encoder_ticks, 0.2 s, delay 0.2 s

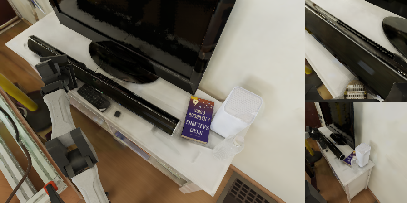R joints 64 161 146 -25 14 11, 328 595 16, 54 56 -62, 72 -69 0, 41. Camera 145 20 777, 38 25 -89, 58 -81 2
2774,3878,3708,1764,2205,2175,41

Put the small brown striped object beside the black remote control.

2773,3879,3698,1780,2197,2168,34
